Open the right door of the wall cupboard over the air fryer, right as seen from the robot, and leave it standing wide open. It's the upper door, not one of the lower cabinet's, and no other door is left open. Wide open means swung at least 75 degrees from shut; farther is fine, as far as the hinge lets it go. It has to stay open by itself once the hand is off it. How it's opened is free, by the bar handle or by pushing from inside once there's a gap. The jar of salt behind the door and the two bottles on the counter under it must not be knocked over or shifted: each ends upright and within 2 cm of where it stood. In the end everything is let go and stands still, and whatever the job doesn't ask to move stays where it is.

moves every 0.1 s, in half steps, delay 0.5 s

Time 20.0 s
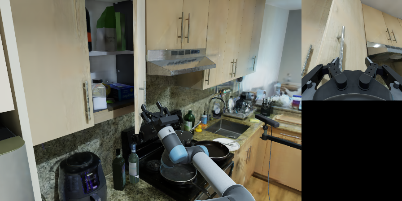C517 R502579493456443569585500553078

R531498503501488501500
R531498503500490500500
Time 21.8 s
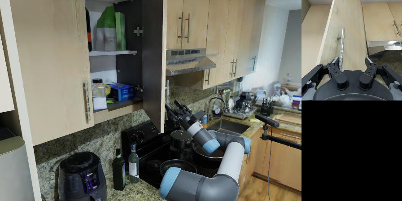C517 R527579499437443553564500577078

R527498516500488500500
R528498514500488500500
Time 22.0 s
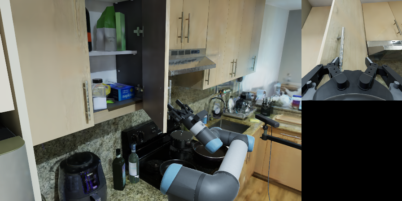C517 R530579500435443550562500579078

R528500514500488500500
R527498516501490499500
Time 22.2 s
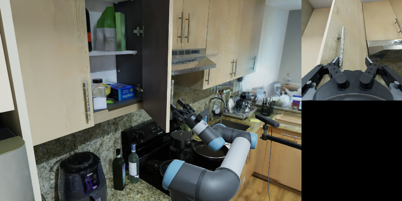C517 R532579501433443548558500581078

R525498517500490500500
R524498519501490501500
